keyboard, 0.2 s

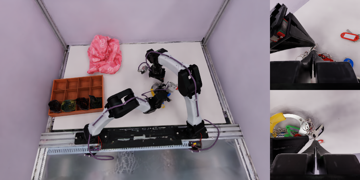R 183 888 540, 9 100 -3, 30 0 95, 3. L 181 896 511, 36 15 92, 83 41 -39, 2. Camera 947, 0 89 47, 100 0 0

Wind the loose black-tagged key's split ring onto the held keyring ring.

R> x3 L> j2 x2
